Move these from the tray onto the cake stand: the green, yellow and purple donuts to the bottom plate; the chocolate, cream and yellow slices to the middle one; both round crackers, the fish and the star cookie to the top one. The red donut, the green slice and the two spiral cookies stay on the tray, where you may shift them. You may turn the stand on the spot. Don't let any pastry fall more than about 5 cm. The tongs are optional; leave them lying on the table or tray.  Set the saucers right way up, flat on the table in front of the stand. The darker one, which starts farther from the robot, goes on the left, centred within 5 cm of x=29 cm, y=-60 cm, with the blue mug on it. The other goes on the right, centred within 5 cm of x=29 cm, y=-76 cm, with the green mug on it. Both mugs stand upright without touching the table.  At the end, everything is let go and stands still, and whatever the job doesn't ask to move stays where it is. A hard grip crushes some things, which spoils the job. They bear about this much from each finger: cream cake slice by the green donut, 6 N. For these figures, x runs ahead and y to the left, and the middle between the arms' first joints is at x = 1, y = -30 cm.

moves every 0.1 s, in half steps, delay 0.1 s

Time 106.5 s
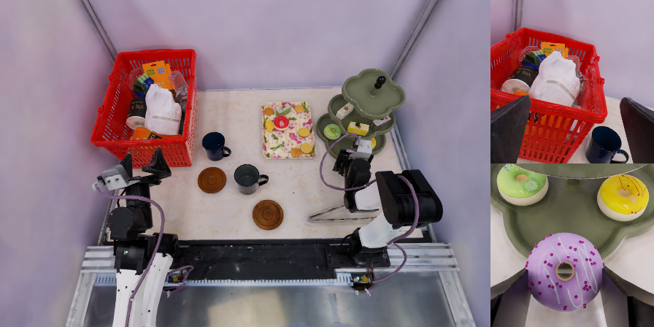C561 R591725383523528593597500476061 L424652347483468593596474509086

R495490503508490500500
R492484506508492500500
R492482508510494500500
R494482509510496500500
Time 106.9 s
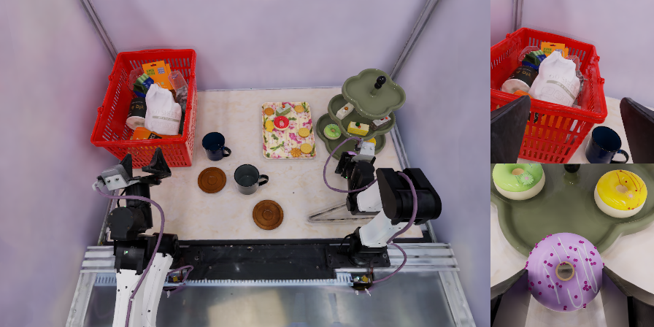C561 R591727383520529594598501479061 L424652347483468593596474509086

R496482507511496498500
R497486505506498499500
R497494503
hold
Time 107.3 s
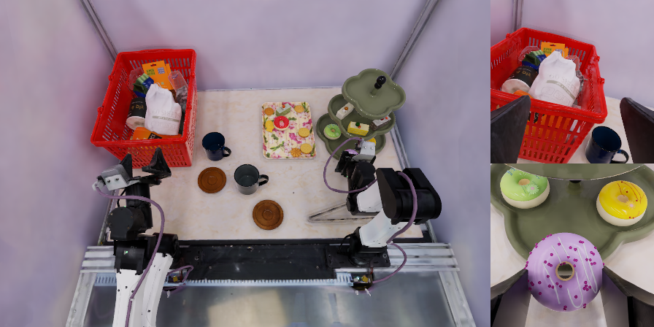C561 R590725384519525595598501480061 L424652347483468593596474509086

hold
R501502515
R502504527500498500500
R508500558
R515492588504498499500
R519494591508500500500
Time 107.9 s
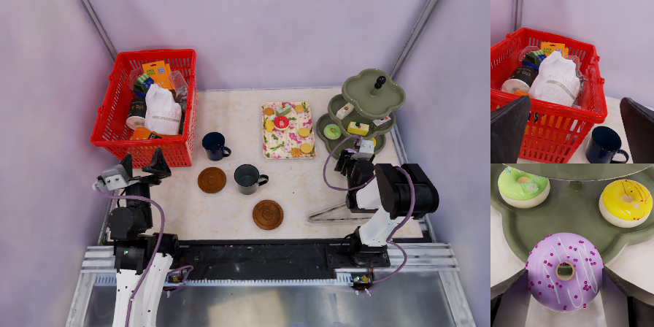C561 R591725390518525595598501481061 L424652347483468593596474509086

R516514578506500499500
R508538541500500500500
R505540522496500499500
R503516513
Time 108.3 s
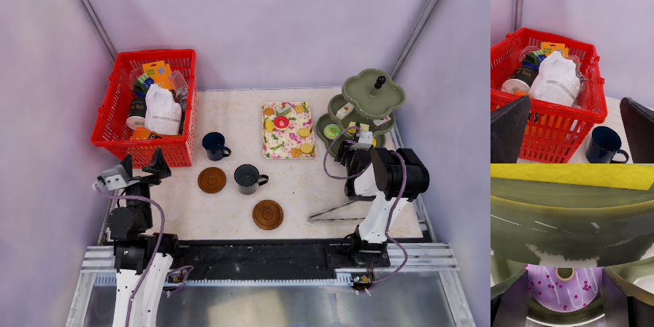C561 R593732397518527595598501481061 L424652347483468593596474509086

R502494515
R503492513
R503492513
R503492513
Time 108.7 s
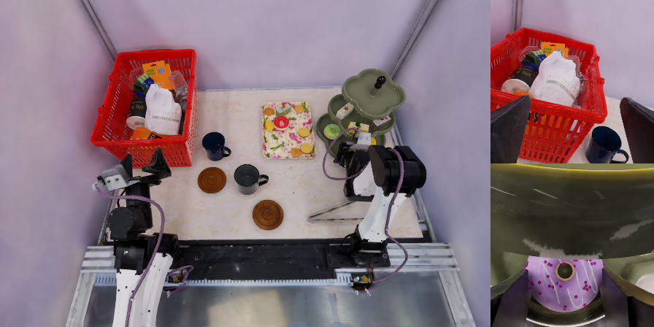C561 R593732398518526595598501481061 L424652347483468593596474509086

R503494511
R504496509
R503500505
hold
